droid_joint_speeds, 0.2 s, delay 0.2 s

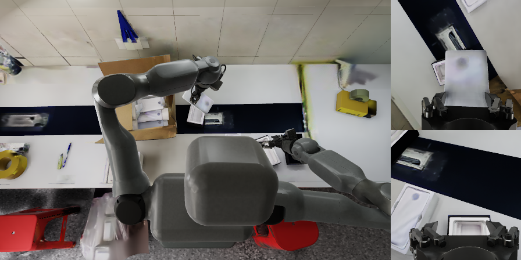R joints -30 -16 -42 121 84 -21 -4, 335 -369 130, 40 26 -88, 38 -92 -10, 88. L joints 120 82 -87 -85 -35 31 68, 496 5 325, 12 9 -99, -86 51 -6, 72. Camera -14 20 1291, 33 0 -94, -1 -100 0

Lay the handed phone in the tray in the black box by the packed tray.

[0.91, 0.47, -0.46, 0.08, -0.12, -0.13, -0.01, 0.00, 0.00, 0.00, 0.00, 0.00, 0.00, 0.00, 0.00, 0.33]
